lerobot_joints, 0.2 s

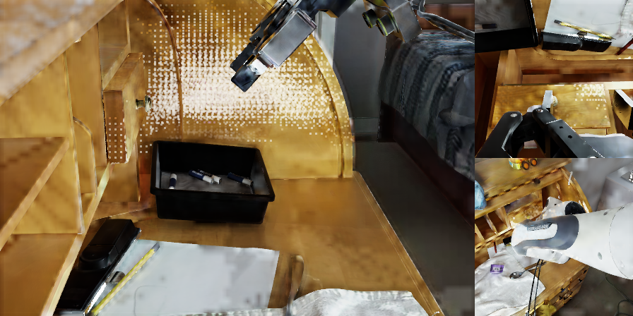R joints -87 26 76 -140 6 182 -44, 619 -88 239, 64 21 -74, -31 95 0, 60. Camera 440 544 396, 26 -89 -37, -96 -28 0
{"j1.pos": -87.3, "j2.pos": 26.1, "j3.pos": 76.0, "j4.pos": -140.0, "j5.pos": 5.9, "j6.pos": 182.3, "j7.pos": -44.1, "grip.pos": 73}

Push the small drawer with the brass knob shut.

{"done": true}
